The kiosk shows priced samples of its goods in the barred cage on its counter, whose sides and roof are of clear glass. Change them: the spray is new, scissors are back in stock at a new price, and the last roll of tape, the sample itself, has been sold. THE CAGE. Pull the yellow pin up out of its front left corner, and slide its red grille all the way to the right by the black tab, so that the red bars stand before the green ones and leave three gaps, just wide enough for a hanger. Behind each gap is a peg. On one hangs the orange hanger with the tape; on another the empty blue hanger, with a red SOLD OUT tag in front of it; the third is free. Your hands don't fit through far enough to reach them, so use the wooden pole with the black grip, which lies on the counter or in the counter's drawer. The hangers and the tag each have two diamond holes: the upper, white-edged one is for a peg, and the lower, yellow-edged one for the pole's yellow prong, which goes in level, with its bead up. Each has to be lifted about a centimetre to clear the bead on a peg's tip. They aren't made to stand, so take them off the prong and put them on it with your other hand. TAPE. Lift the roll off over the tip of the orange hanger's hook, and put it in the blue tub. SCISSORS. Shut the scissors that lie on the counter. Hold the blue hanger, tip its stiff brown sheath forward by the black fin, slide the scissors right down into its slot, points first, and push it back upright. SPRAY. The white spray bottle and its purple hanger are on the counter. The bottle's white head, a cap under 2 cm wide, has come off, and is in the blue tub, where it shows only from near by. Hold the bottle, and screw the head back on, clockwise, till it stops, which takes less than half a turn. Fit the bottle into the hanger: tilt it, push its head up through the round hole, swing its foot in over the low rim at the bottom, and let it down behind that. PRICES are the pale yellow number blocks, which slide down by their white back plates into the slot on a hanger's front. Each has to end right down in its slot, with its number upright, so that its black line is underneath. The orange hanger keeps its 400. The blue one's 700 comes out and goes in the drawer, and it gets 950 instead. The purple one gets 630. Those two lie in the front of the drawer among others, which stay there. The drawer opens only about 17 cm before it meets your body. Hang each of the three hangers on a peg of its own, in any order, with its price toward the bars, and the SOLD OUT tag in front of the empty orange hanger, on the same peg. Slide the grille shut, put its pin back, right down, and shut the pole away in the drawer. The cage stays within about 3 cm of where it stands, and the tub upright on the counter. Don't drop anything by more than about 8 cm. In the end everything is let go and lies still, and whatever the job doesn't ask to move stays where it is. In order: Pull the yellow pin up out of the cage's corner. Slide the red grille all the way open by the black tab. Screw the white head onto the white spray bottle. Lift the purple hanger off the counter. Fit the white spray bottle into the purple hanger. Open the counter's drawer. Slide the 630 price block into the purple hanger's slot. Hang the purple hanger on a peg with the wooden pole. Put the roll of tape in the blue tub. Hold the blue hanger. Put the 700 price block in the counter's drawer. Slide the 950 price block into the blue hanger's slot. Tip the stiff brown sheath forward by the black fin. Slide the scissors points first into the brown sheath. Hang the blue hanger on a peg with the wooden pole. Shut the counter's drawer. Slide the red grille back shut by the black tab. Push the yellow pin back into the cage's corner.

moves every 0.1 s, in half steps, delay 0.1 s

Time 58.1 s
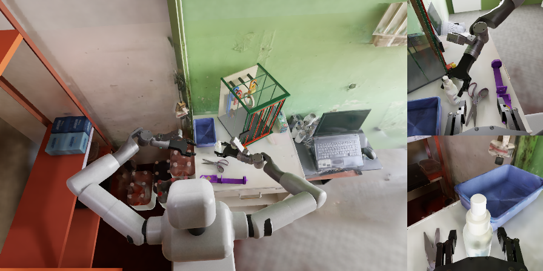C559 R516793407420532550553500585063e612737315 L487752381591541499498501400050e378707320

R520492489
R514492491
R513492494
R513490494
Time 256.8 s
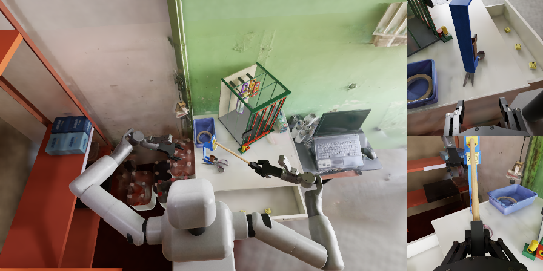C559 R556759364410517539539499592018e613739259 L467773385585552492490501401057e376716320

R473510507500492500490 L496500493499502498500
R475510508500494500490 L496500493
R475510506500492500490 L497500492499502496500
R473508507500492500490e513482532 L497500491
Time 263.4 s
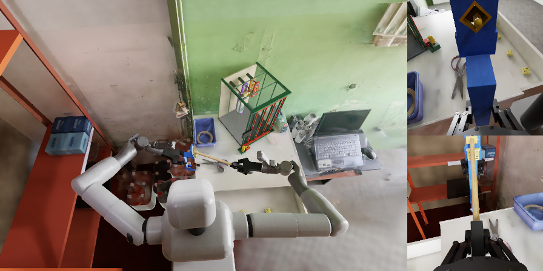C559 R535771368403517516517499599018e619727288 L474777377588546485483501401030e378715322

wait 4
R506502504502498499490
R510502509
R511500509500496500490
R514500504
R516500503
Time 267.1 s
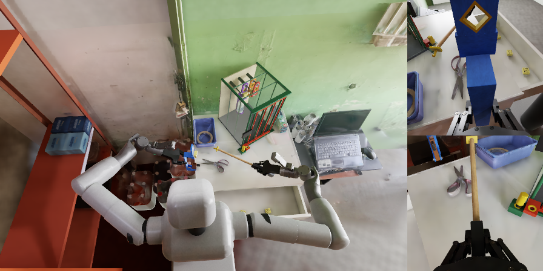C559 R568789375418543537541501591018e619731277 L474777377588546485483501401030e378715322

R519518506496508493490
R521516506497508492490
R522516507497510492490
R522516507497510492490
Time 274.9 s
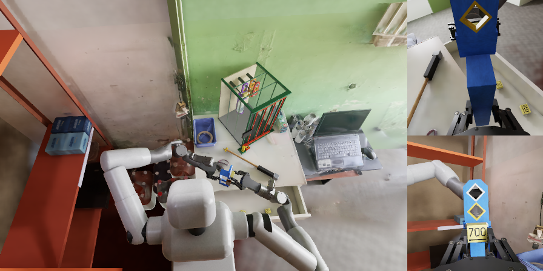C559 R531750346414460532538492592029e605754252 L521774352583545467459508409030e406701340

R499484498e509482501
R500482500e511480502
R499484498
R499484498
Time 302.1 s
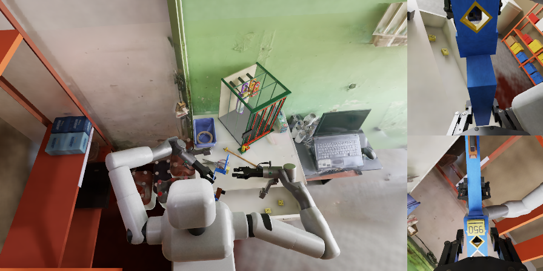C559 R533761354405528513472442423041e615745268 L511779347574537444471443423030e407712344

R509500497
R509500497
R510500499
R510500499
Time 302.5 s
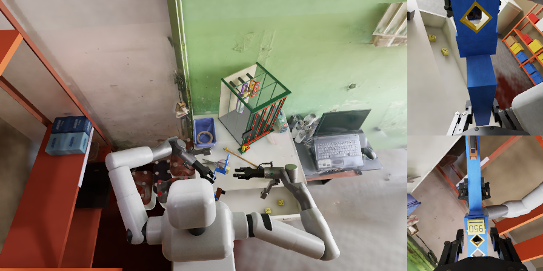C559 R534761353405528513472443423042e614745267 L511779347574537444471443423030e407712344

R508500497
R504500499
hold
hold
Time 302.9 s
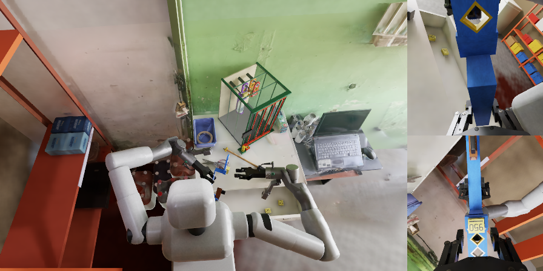C559 R536761353405528513472443423042e614745266 L511779347574537444471443423030e404713343

hold
L492498503501498496490e485506494
L476490510504488482490e449518479
L457482517508476468490e409532455
L445474519509468463490e392540437
L448470514509470465490e403538432
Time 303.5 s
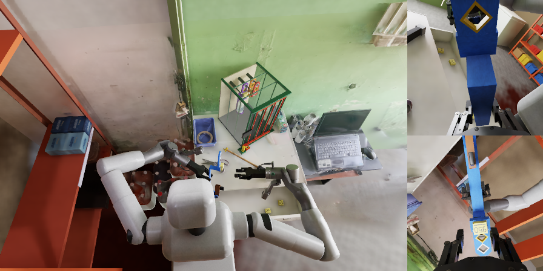C559 R536761353405528513472442423042e614745266 L505776351585527455472452417030e395716339

L462476507507480477490e438526449
L484490501501492491490e473512477
hold
hold
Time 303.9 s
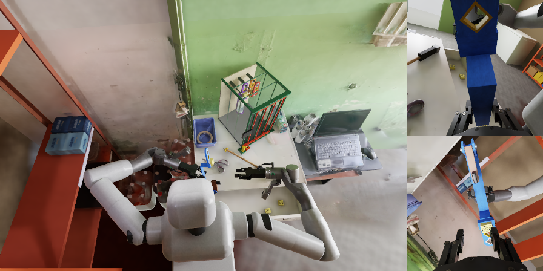C559 R536761353405528513472442423042e614745266 L499772353593516467476458412030e384721330

hold
hold
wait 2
R497502503494502500484
R493506504487506500484
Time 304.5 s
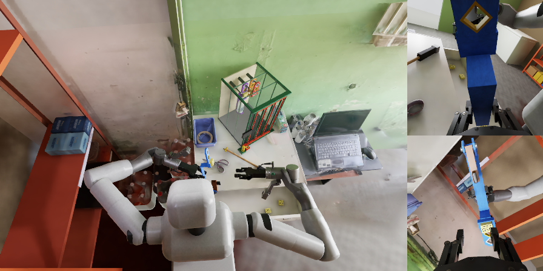C559 R536761353405528513472442424039e614745267 L499772353593516467476458412030e384721330

R487508506477510501490
R482508508471514501500
R480512509468514498500
R480512509468514498500e511474515
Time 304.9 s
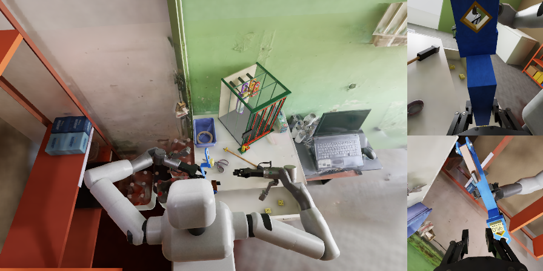C559 R533763355407531517465427441026e615744268 L499772352593516467476458412030e384721330

R482510508468514498500e511466515
R482516504465514497500
R484514503466514499500
R484512503468514498500
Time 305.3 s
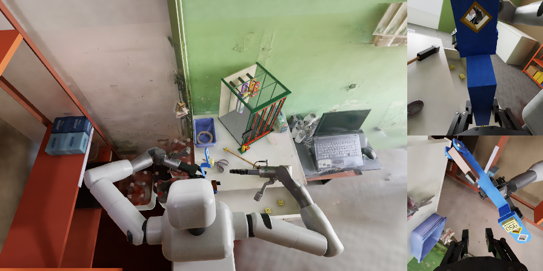C559 R530765357408535519460416462026e617740270 L499772352593516467476458412030e384721330

R486514503467514496500
R485512501466514499500
R487512500466516499500
R489512499467516496500
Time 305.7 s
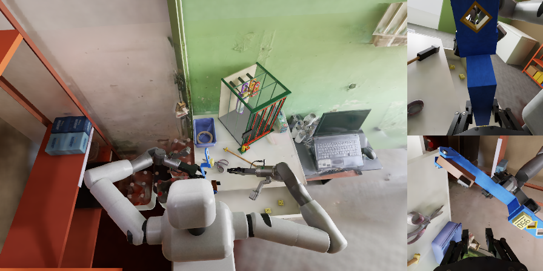C559 R527767358411541520457410493026e618734273 L499772352593516467476458412030e384721330

R490510497468514498500
R490508497466514499500
R492508496466516499500
R492508494468516498500
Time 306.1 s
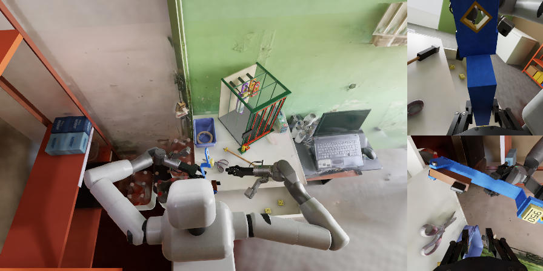C559 R525768358413546520457412517026e619731275 L499772352593516467476458412030e384721330

R493508492468516498500
R495506491466516499500
R497504491466516499500
R496504489468516498500
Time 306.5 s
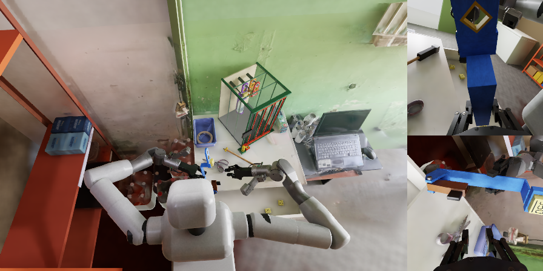C559 R525769357416552518461421547026e619730276 L499772352593516467476458412030e384721330

R496504489468516498500
R496504489466516499500e500510506
R496504489466516499500e500510506
R496498489468516500500
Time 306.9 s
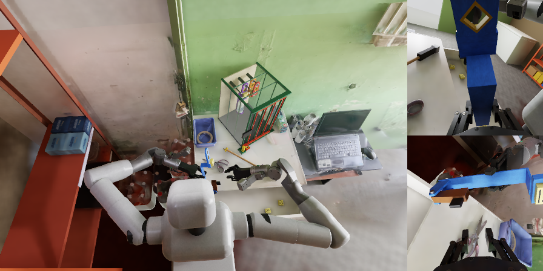C559 R524770355419556515467434567026e619730277 L499772352593516467476458412030e384721330

R498500488468516500500
R498500488468516500500
R498502488468516498500
R498504488468516498500
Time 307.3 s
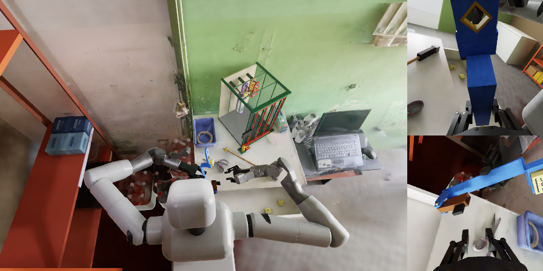C559 R524771353420559511477452585026e619730278 L499772352593516467476458412030e384721330

R496504489466516499500
R496504487466516501500
R498504488466516501500
R498506488466516499500
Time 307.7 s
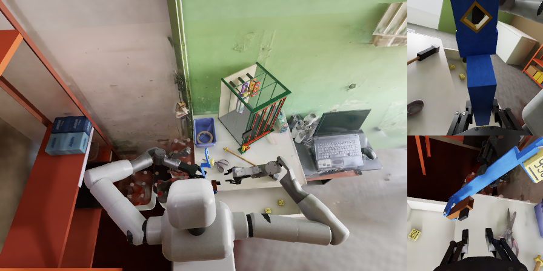C559 R524771350421562506490478597026e619729280 L499772352593516467476458412030e384721330

R497506491468514498500
R497504491468514500500
R498504494479510501500
R498504494480510498500
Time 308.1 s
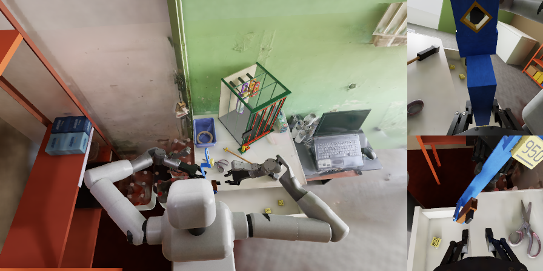C559 R523772349422562501499498600026e619728283 L499772352593516467476458412030e384721330

R497506492474512498500
R496504495479510501500
R496504495479510501500
R496506493472512499500
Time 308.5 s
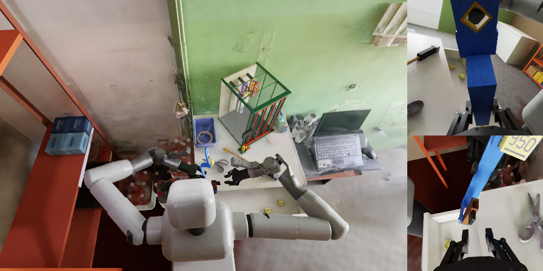C559 R523773348422562497507514599026e619728284 L499772352593516467476458412030e384721330

R498506494478510499500
R498506494479510501500
R496506493473514501500
R496508495478510499500
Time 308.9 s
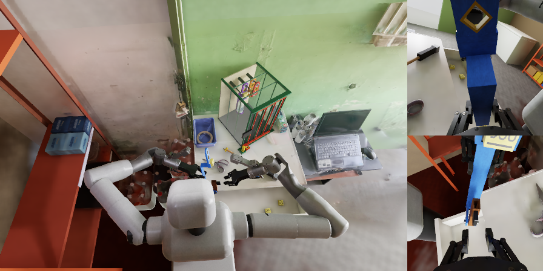C559 R522774347421561493516531594026e620727286 L499772352593516467476458412030e384721330

R496506495483508499500
R496506495478510499500
R499504496487506498500
hold
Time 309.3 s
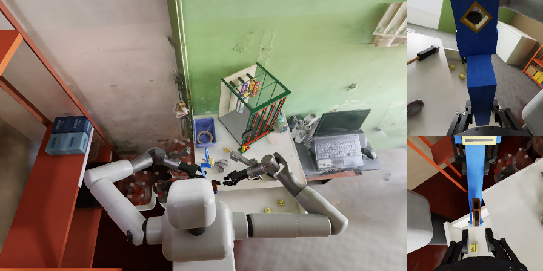C559 R521774346421561491522542588026e619726288 L499772352593516467476458412030e384721330

hold
hold
R493506498
R489508498
R485510494
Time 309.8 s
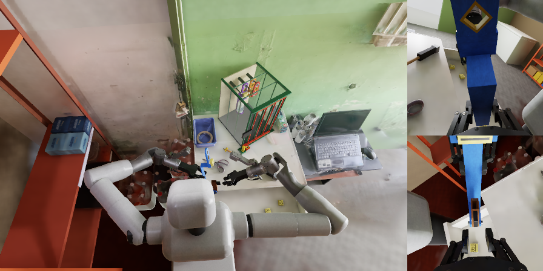C559 R520775347422561491522541588026e619726289 L499772352593516467476458412030e384721330

R486508496
R488508496
R488508496
R488506496
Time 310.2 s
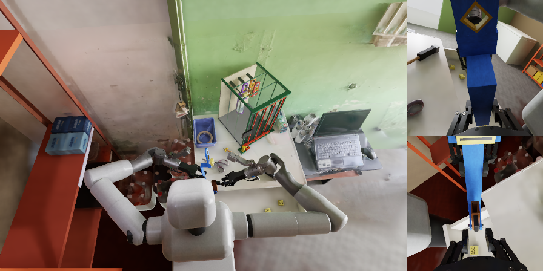C559 R518777346422561491522541588026e619726290 L499772352593516467476458412030e384721330

R490506495
R490506497499500503500
R490506497
R495504497
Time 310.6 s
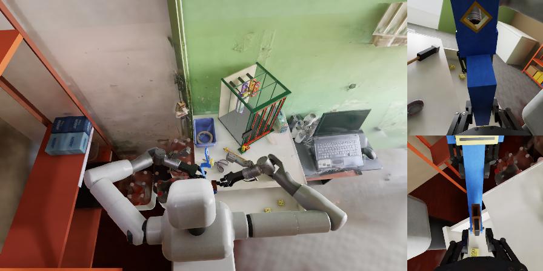C559 R516778346421561491522542588026e619725292 L499772352593516467476458412030e384721330

R495504497
R492504496
R490504497
R490504497
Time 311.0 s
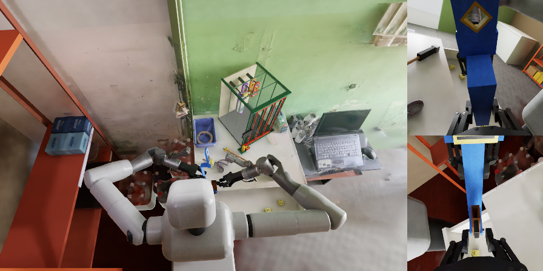C559 R515779346421561491522542588026e619725293 L499772352593516467476458412030e384721330

R492506496
R492506496
R490504497
R492504496
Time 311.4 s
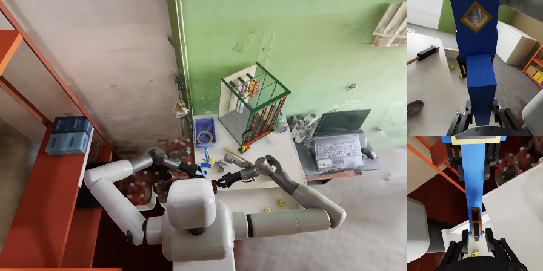C559 R514780346421561491522542588026e619725294 L499772352593516467476458412030e384721330

R497502497498500501474
R497500499498500501474
R497500499498500501486
R499500498500500500493
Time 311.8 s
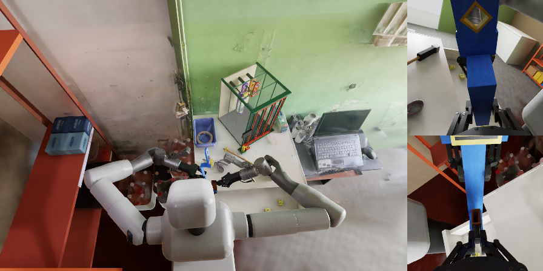C559 R513780346421561491522542588008e619724295 L499772352593516467476458412030e384721330

R499500498500500500493
R499500498500498500493
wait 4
R502500499501502504493
R502500499502504506493
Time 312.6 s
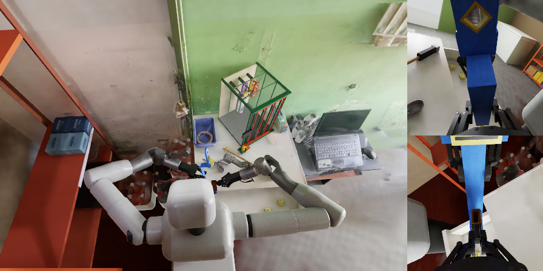C559 R514780346421560491522542588008e619725294 L499772352593516467476458412030e384721330

R506500498501506510493
R506500498502506512493
R509500497504508518493
R511502496505510521493
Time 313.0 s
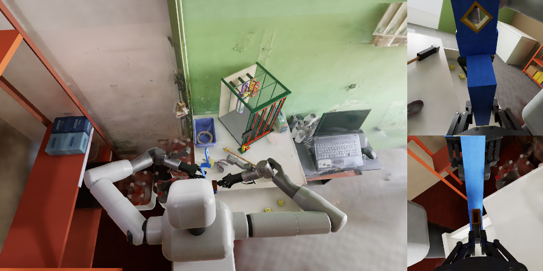C559 R515780345415553495521542588008e619726288 L499772352593516467476458412030e384721330

R511502496504512524493
R513502494504514524493
R509502497503510514493e497528459
R507502496503508514493e494530464
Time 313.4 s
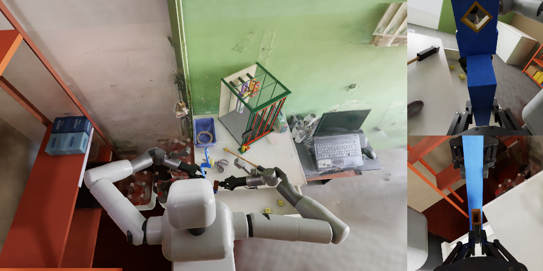C559 R517781344409540503522543588008e619729279 L500772352593516466475458413030e384721330

R508500499504508518493
R510502499505510520493
R506502500502506512493
R506502498501506510493
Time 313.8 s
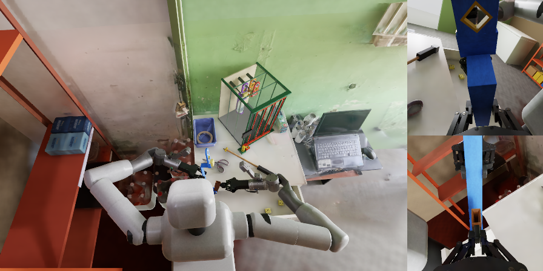C559 R518781344405531508522543588008e618732274 L499772352593516467476458412030e384721330

R506502498503506514493e494518477
R508502497503508516493e494520475
R508502497503508514493
R506502498503506509493
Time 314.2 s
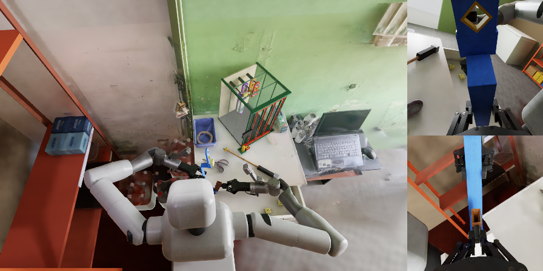C559 R519782343403521514522543588008e617735271 L499772352593516467476458412030e384721330

R506502498503506509493
R506504498503506514493
R506504498503508516493
R506504498502506512493
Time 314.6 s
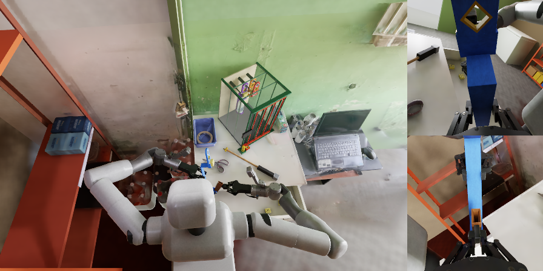C559 R520783343402514517522543588008e617735269 L499772352593516467476458412030e384721330

R506502498502506512493
R506504498503508514493
R506504498502506512493
R502502499501502504519
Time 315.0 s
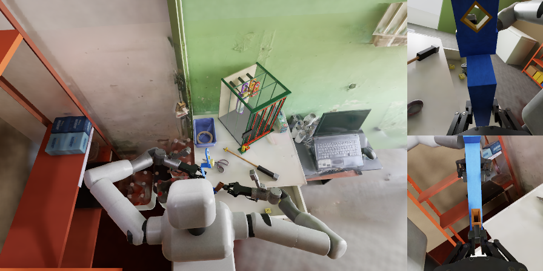C559 R521783342403504522522543588008e617736269 L499772352593516467476458412030e384721330

R500500500500500500519e497508491
R501500502500500500515e497508491
R501498504
R503500503
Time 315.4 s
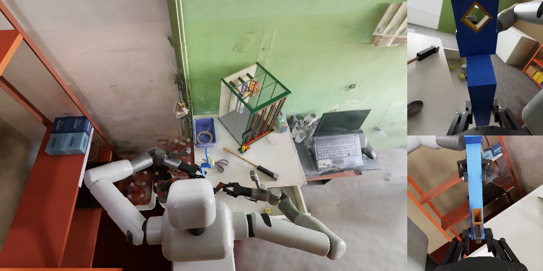C559 R521784342402504522521543588025e617737269 L499772352593516467476458412030e384721330

hold
hold
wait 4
R506500498
R509498497
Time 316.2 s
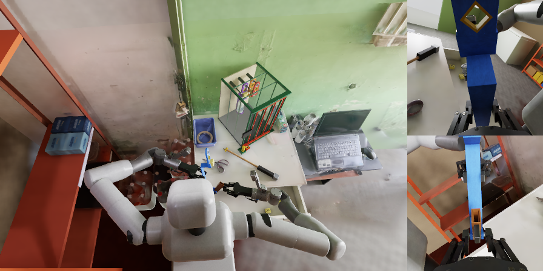C559 R522783342403504522521543588025e617737268 L499772352593516467476458412030e384721330

R512500498
R512502498
R510502499
R508500497
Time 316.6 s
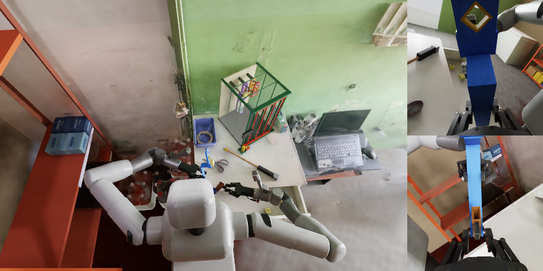C559 R524783342403503522521543588025e616738267 L499772352593516467476458412030e384721330

R508500497
R508502497
R509502497
R509502497
